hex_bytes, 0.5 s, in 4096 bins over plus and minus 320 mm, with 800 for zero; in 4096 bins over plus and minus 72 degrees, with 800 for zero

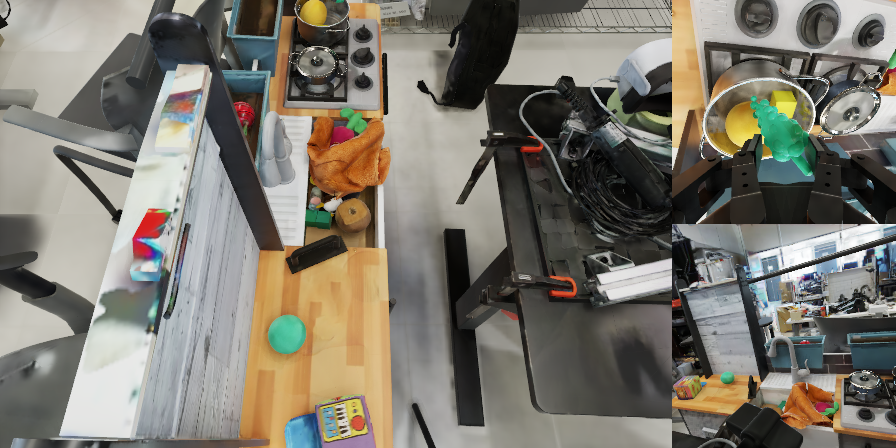R -6 626 896, -42 86 -27, 16 -22 -96, 39. Camera 886, 0 90 44, 100 0 0

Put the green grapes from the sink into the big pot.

7FD7FE802800800800FFF
